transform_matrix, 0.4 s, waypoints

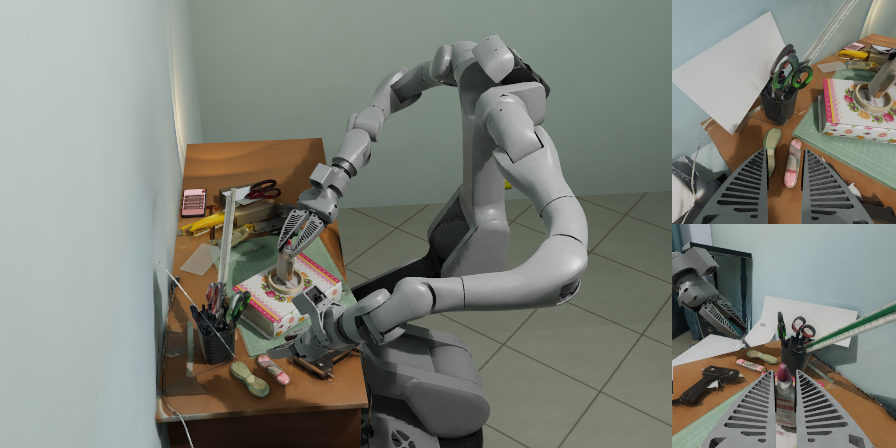R 468 82 175, 58 72 -38, 80 -58 12, 25. L 498 351 119, 53 -53 -67, -71 -71 0, 47. Camera 510 1569 1261, -9 -82 -56, -99 10 0
right matrix: 0.137 0.804 0.579 0.468 0.377 -0.583 0.720 0.082 0.916 0.120 -0.383 0.175; gripper: 0.025
left matrix: 0.472 -0.707 0.526 0.498 -0.470 -0.707 -0.529 0.351 0.746 0.002 -0.666 0.119; gripper: 0.047

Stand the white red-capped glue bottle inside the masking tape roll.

right matrix: 0.140 0.806 0.575 0.468 0.374 -0.581 0.723 0.083 0.917 0.114 -0.383 0.168; gripper: 0.000
left matrix: 0.472 -0.707 0.527 0.498 -0.470 -0.707 -0.528 0.351 0.746 0.002 -0.666 0.119; gripper: 0.048
